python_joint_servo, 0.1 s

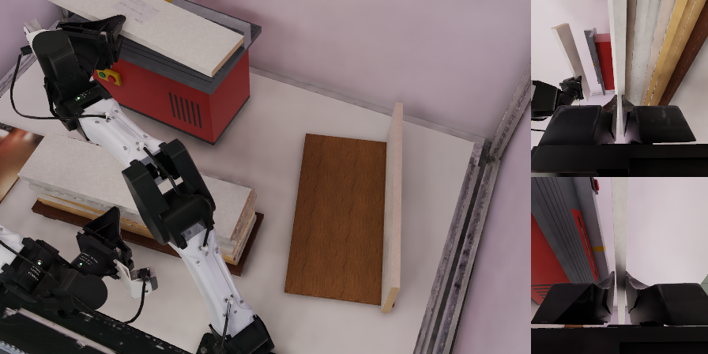R joints 57 121 107 11 47 -83, 428 100 339, 98 20 -2, 4 -9 100, 15. L joints -96 98 46 5 -79 43, 140 -3 150, 96 -23 -14, -14 1 -99, 4. Camera -309 -439 1073, 55 18 -82, 31 -95 0
right.servo_j([0.999, 2.108, 1.875, 0.196, 0.812, -1.450])
right.gripper.move(0.015)
left.servo_j([-1.670, 1.706, 0.805, 0.084, -1.373, 0.749])
left.gripper.move(0.004)

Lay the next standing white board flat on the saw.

right.servo_j([1.002, 2.090, 1.772, 0.485, 0.802, -1.507])
right.gripper.move(0.000)
left.gripper.move(0.005)
